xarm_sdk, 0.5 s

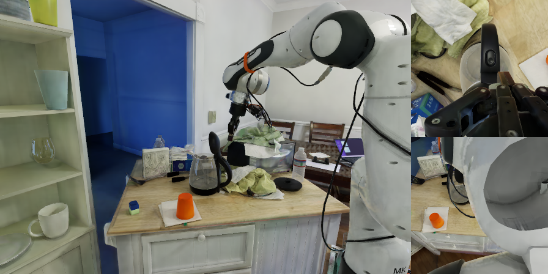R 535 -296 286, 19 5 -98, -24 97 1, 2. Camera 93 556 512, 55 -80 -23, -82 -57 2
arm.set_servo_cartesian([534.6, -296.2, 285.8, 179.6, 11.3, -166.1])
arm.set_gripper_position(19)

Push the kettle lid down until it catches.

arm.set_servo_cartesian([609.9, -279.4, 292.2, 179.9, 1.2, -166.3])
